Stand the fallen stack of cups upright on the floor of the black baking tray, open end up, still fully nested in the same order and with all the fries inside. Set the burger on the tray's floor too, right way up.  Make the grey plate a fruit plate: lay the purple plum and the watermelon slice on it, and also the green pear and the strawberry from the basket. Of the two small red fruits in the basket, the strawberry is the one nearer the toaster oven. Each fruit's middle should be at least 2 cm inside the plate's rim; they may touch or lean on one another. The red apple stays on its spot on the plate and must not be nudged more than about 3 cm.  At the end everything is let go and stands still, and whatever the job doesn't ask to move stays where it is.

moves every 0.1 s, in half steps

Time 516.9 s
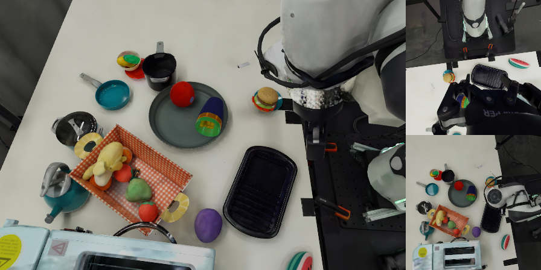C562 R558616311533594504486510401088e650516308

R487508508504510501500
R477518518509518503500
R457530532513532504500
R443540544517540505500
R434546552521548505500
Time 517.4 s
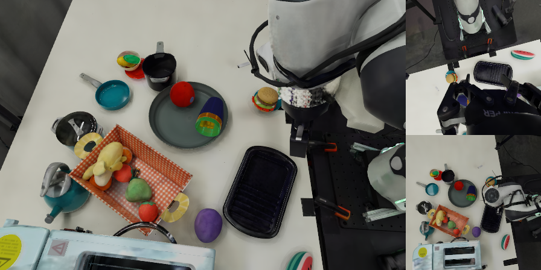C562 R553620314531595505471514405088e645516308

R430548554523550504500
R428548555523552504500
R426548553523552506500
R426548553523552506500
R426548553525550506500
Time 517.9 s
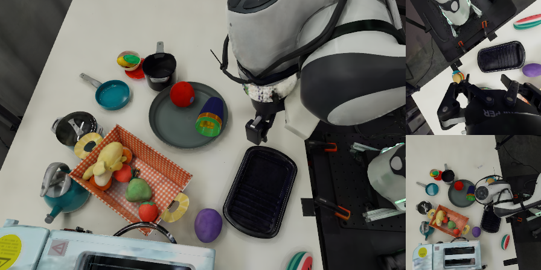C562 R541629323529595508442524422088e631516309

R427548551525550504500
R427548551523552504500
R425548551523552504500
R426548553523552506500
R426548553523552506500
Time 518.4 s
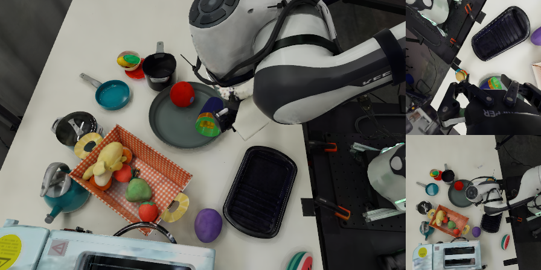C562 R529637332529595512420531449088e617518312

R426550553523552506500
R426550553523552506500
R426550555523552506500
R426552557521552507500
R428550555521548505500
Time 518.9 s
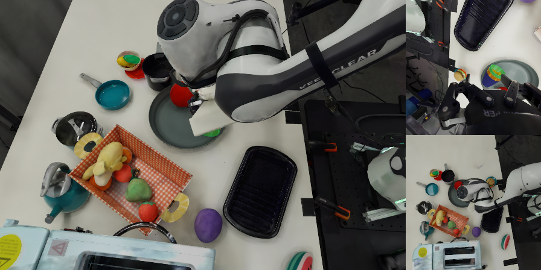C562 R519644339529594515408532479088e604523315

R444538542517536503500
R451534537515532504500
R457528532513528504500
R462522529513526504500
R466520528512522502500
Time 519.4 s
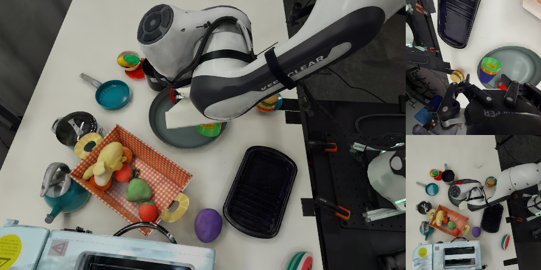C562 R510651346530594517405530502088e594529318

R475516520510516500500
R479514518508514501500
R482512515508512501500
R484510515508512501500
R484510515508512501500
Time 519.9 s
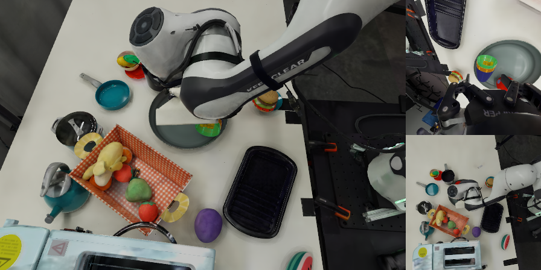C562 R506653348530594518405528512088e590532319

R486510514508512499500
R488510514508510499500
R492508512506508499500
R497504509504504497500
R499502506
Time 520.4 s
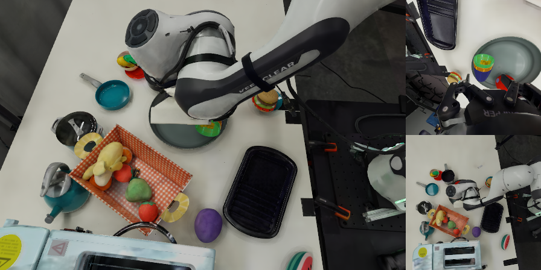C562 R504655350530594518405527517088e587534319

R501500506
R503500506
R505500505
R505500503
R504498501
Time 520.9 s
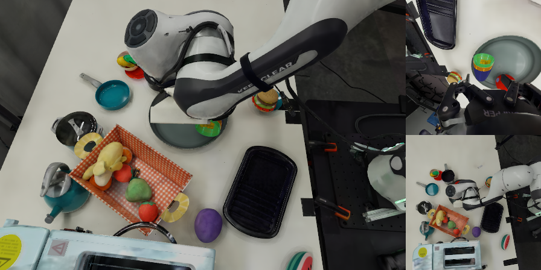C562 R504655350531593518405528518088e587534319

hold
hold
hold
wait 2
R505518505
R508536511
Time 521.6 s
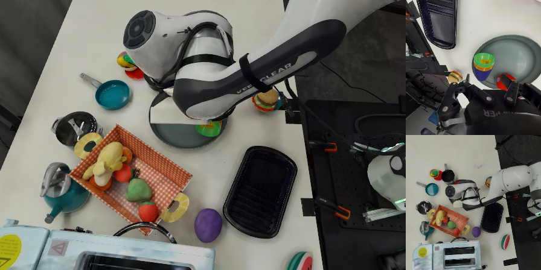C562 R505655351532593519406529518088e586535319

R515564516500502500500
R517578517
R519582517
R514560512
R513548508
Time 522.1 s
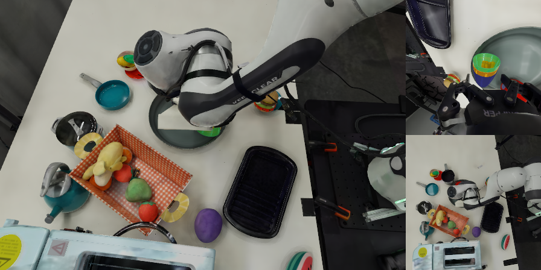C562 R508667354534592519407531519088e582538321

R511538506499500506500
R511534504499500506500
R511534504499500506500
R509530505499500506500
R509526505499500506500
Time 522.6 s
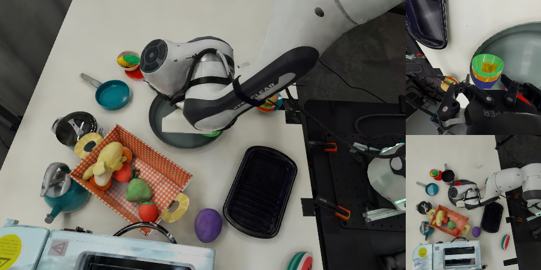C562 R509672355534592520407531520088e581540321

R509524503499500506500
R509524503499500506500
R509524503499500506500
R507522503497498507500
R504516501497498507500
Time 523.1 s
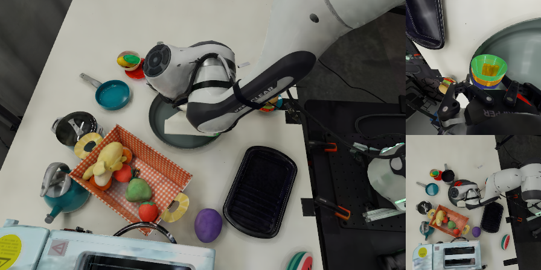C562 R510676355534592520407530520088e580541321

R504510499497498507500
R504506499497498507500
R504506499497498507500
R504506499497498507500
R506502499
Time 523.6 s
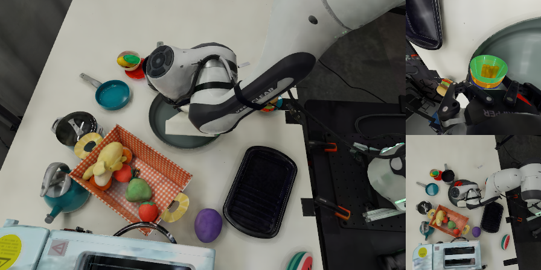C562 R510677356533592520406529520088e580541322

R506498499
R504494497
R501490496
R501492496
R501494496
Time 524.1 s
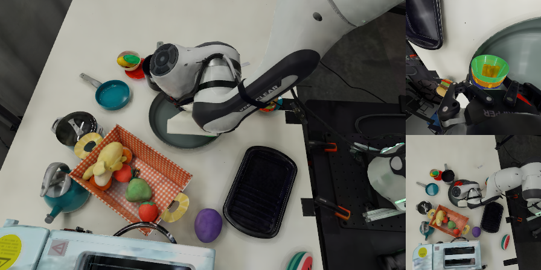C562 R511677355531593519406528519088e581540322

R502500498
hold
hold
hold
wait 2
R496502501500502500460
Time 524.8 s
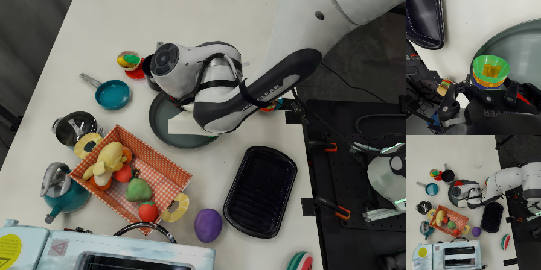C562 R511676355531593519406528519087e581539322

R496502501500502500460
R496502501500502500460
R498502500500502498460
R498502500500502498460
R498502500500502498460
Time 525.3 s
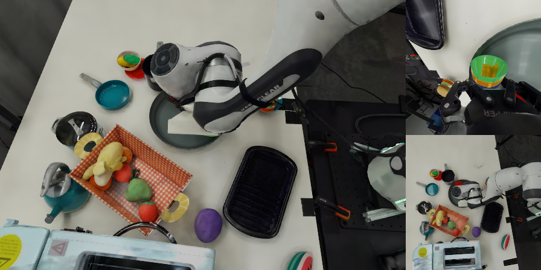C562 R511676355531593519406528519076e581540322

hold
hold
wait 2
R500484498
R500466498496502501490
R503444491483504509490
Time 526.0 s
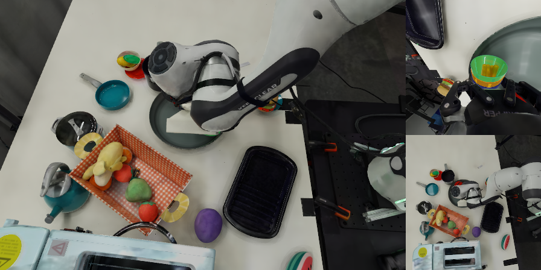C562 R510676356532593518406528520076e582539323

R508424487470506513490
R520414476461506519490
R535410468455508522490
R551418455453508524490
R561428443453506524490
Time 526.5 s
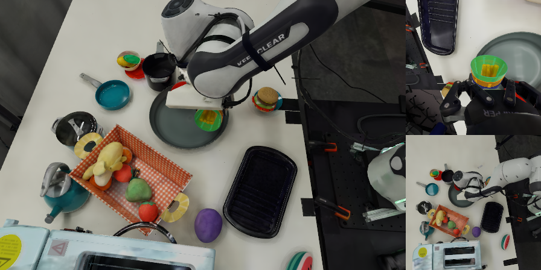C562 R511665352521597491405523520076e590533326

R568440434453506524490
R571448429453506524490
R577456426456508526490
R579460426456508526490
R584464423458510525490
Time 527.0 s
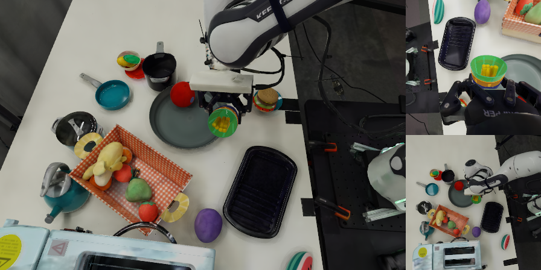C562 R519658339506591459403515519076e602526327

R586466421457510523490
R588470418457510523490
R588472418457510523490
R586478421455510524490
R584480423455512524490
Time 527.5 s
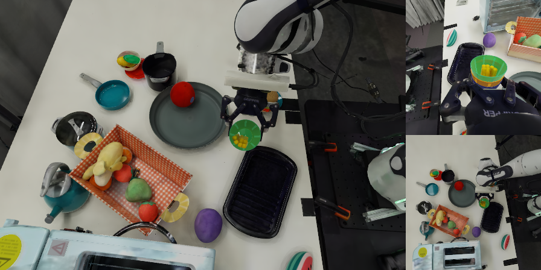C562 R531656324491573432403508522076e609522326

R581486428457512523490
R574490435461512523490
R561492451470510517490
R550496461476510514490
R541500467480508512490
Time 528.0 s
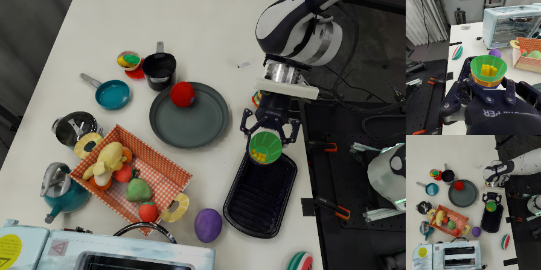C562 R540655314480555419403503525076e611522327

R537504469480508512490
R534506474481508509490
R531508481485506507490
R526508485489506506490
R524508488488506504490
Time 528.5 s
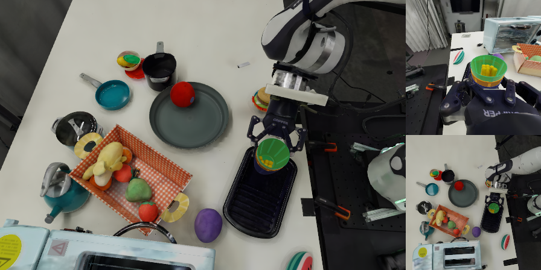C562 R544657309475544414404500528076e609524331

R522506488490506504490
R524508488490506504490
R523506492492506503490
R519502495494504503490
R518500497
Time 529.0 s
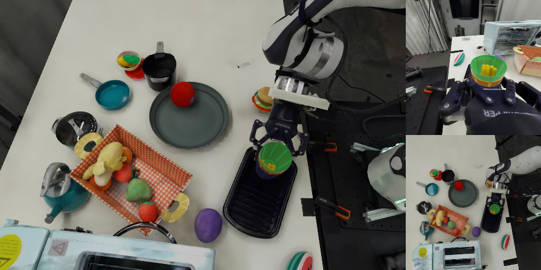C562 R546659308473538412404499529076e606526333

R514498500
R514496500
R512494500
R512496500
R510496498
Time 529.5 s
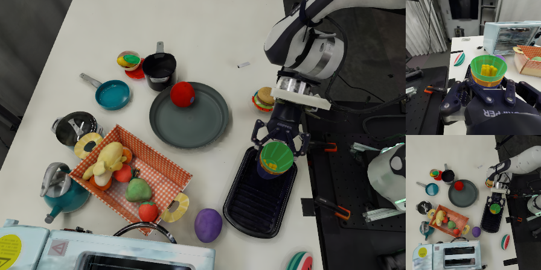C562 R547659308472537412405500530076e606526334

R508494499
R504494497
R502494498
R500494498
hold
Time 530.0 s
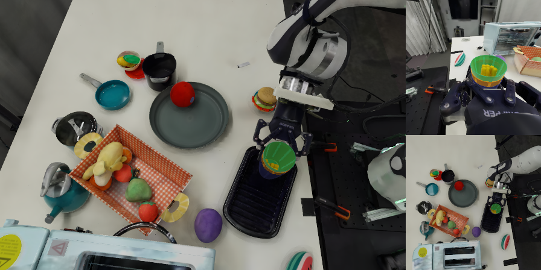C562 R548658308472538412405499530076e607525333

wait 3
R498504498
R498504500
R498504500
R498504502
R498504502
R498518502
R498530502
R498532502
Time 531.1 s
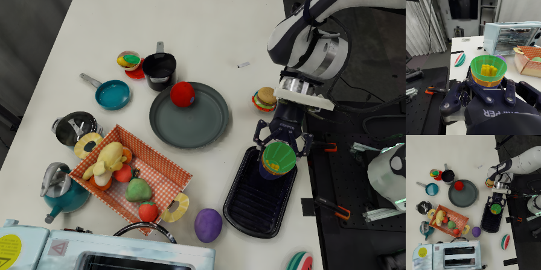C562 R548659307472538412405500531076e607525333

R498538502
R497540505
R495538507
R493536507
R493536507
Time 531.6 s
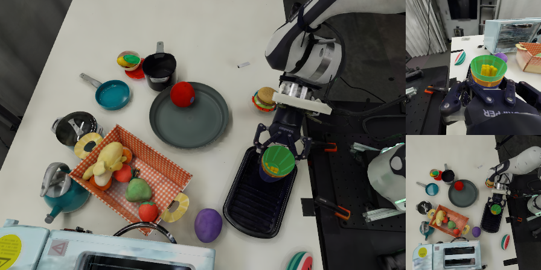C562 R549663307472537412405501531076e604527335

R493536507
R493536507
R495530505
R495524505
R495520505
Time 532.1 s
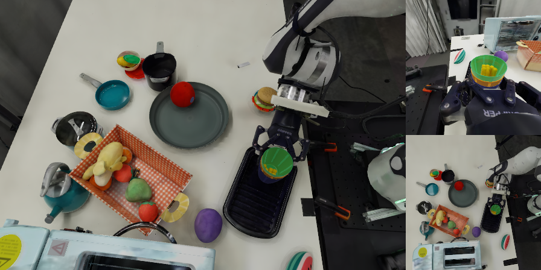C562 R548665307472537412405501531076e602529337

R495516505
R495516507
R495514505
R496510503
R498506500
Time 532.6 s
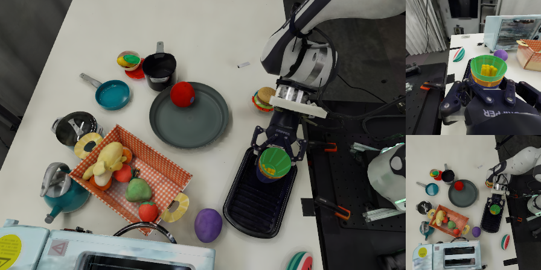C562 R548667307472538412405499530076e601530338

hold
hold
hold
hold
R500498500500500498514
R500498500500500498512
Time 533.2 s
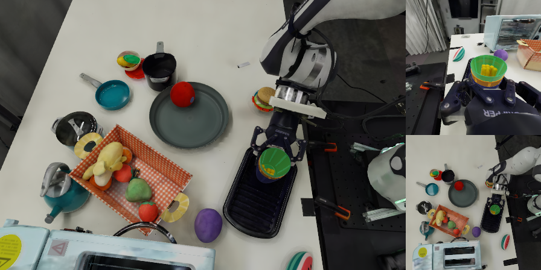C562 R548668307472538412405499530079e600531338

R500498500500500498512
R502498500500500498506
hold
hold
hold
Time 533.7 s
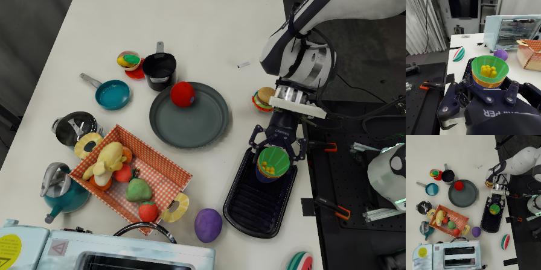C562 R547668307472538412405499530088e600531338

hold
hold
hold
hold
R507486515
R511474531
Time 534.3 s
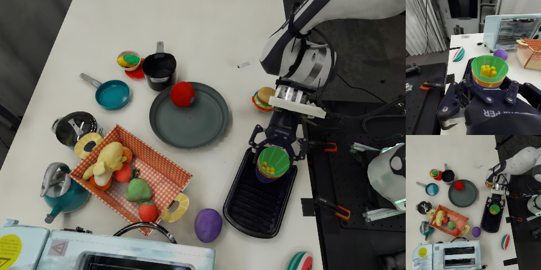C562 R548668308472538412405500531088e601530338

R520452559502500500500
R528428581504500501500
R525426587518498497500
R522432583531498493500
R517444574541496489500
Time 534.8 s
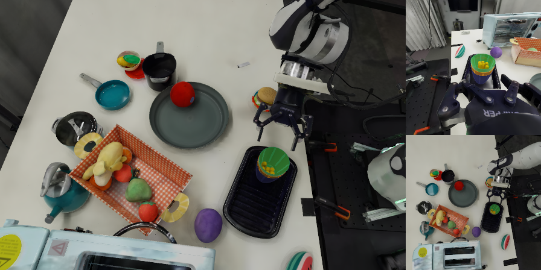C562 R550660323474547416405500530088e609525334

R516460570549496488500
R518474570553496487500
R520484570553496487500
R520492572552496485500
R521496574552496485500
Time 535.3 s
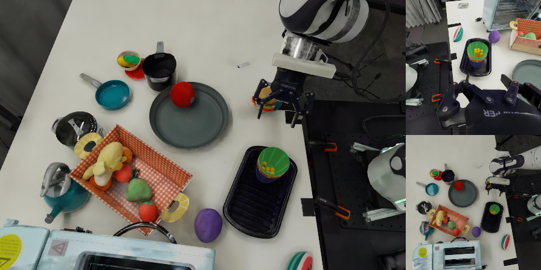C562 R551655336479571433404499528088e620519324

R519500576552496485500
R517500576552496485500
R515502577552494485500
R513504577552494485500
R513506579552494485500
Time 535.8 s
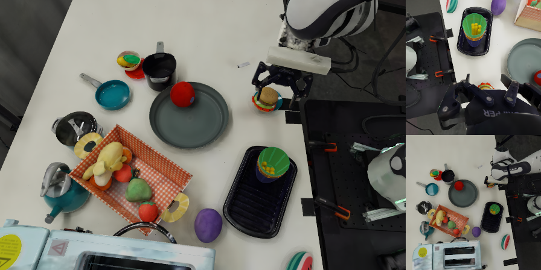C562 R552655353488591460404499527088e626517318

R512506573548494486500
R513506553535496490500
R514506544529496491500
R515506540525496492500
R515506540525496492500
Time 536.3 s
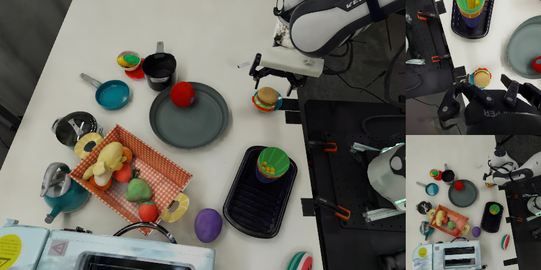C562 R552656365496599485403500525088e626517317

R514506534521496492500
R515506526517496495500
R514506524513496496500
R516506522513496494500
R516506524513494494500
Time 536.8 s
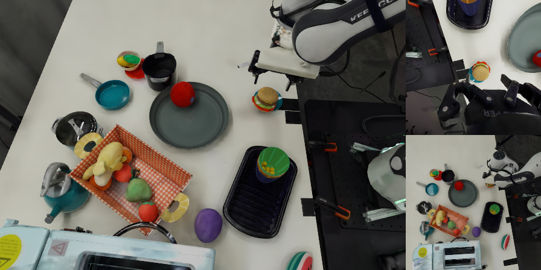C562 R552655370498600495403499525088e626517317

R516508524513494494500
R514508520511496494500
R514510514508496497500
R513510508506496497500
R513510506504496497500
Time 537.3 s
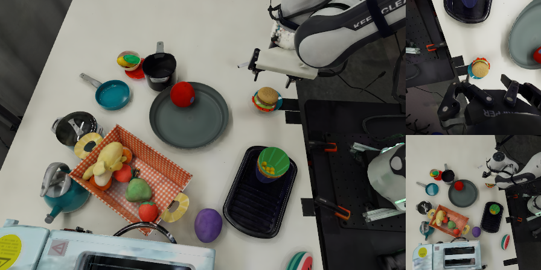C562 R552655372499600500403499525088e626517317

R513510506
R513510504
R511508504
R507506503
R502504502
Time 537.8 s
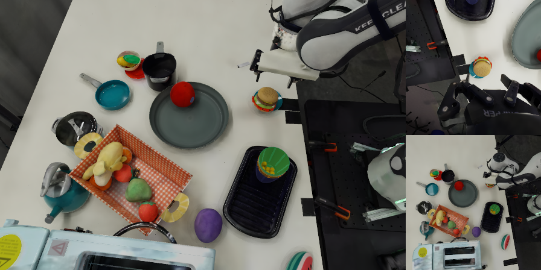C562 R554656373500600501403500524088e626517317

hold
hold
hold
R498518500
R498536500
R500562500
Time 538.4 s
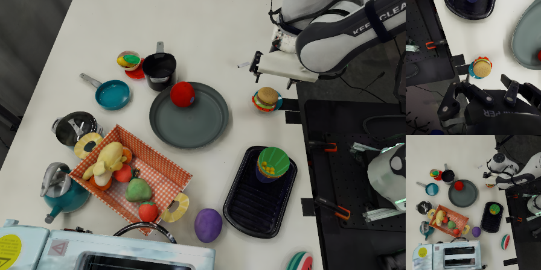C562 R554659373500600501403500523088e625517318

R500576500
R500576500
R498556502
R496546503
R497536505
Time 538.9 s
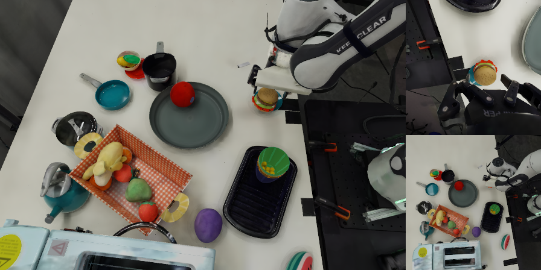C562 R554670372500600501402500522088e617520325

R495532507
R497528507
R497522507
R497520507
R495518509
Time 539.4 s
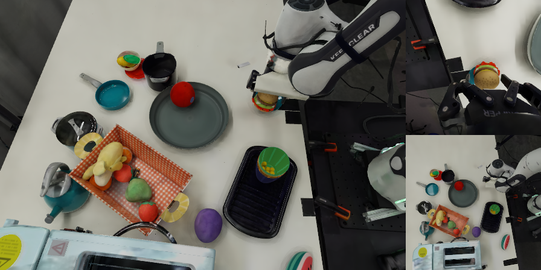C562 R554675372500600501402500522088e614521328

R495518509
R495520509
R495516509
R496512511
R496506511
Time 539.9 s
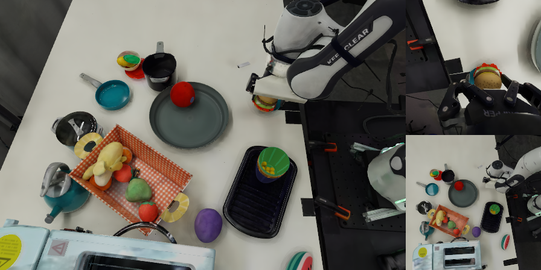C562 R554678371500600500402500522088e612522330

R496502511
R496500511
R496500511
R497500509
R499502504
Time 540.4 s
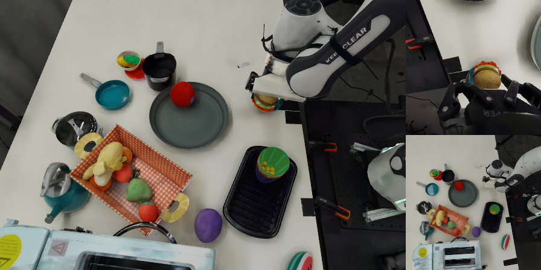C562 R554678373500600501403500523088e611523330

hold
R499500496
R499500494
R499498496
hold
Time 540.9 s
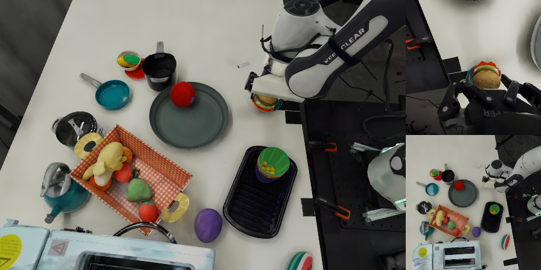C562 R553678373500600501403500523088e611523330

hold
hold
hold
hold
hold
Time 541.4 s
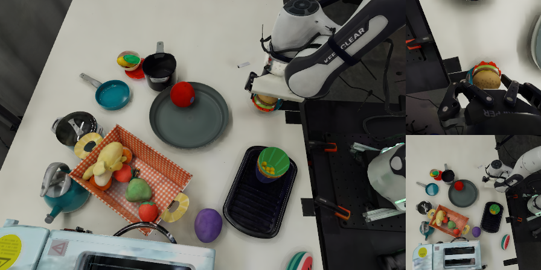C562 R554678373500600501403500523088e611523330

R502498500498498500460
R502498500498498500460
R500498500500498500460
R500498500500498500460
R502500498500498500460
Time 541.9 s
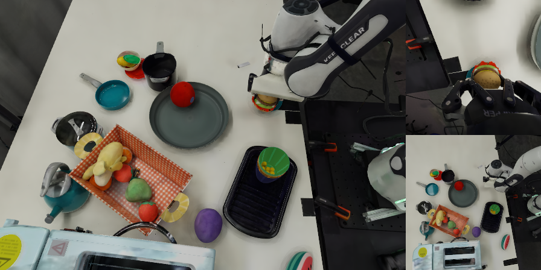C562 R554678373501600501403501523066e611523330

R502500498500498500460
R502500498500500500460
R502500498500500500460
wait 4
R502480498
R502460498
R500418500500496500490
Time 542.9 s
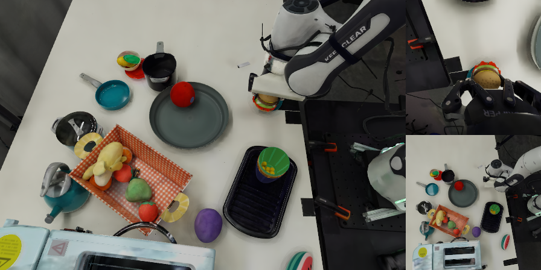C562 R554677373501600500403501523066e611523330

R498380500
R495350493500492502490
R493334483501492504490
R490336455501490504490
R487346433501488504490
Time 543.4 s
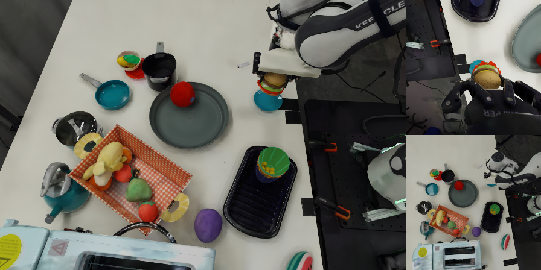C562 R553652371503600500402503517066e628516315

R484380418501490504490
R483410412501490504490
R485434411501492504490
R491462435
R491476433
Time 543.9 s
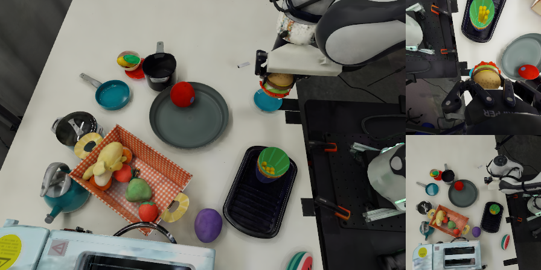C562 R550636356502600501400502509066e641516303

R489486425501500504490
R485488411
R486490429
R486490427500500502490
R487492423
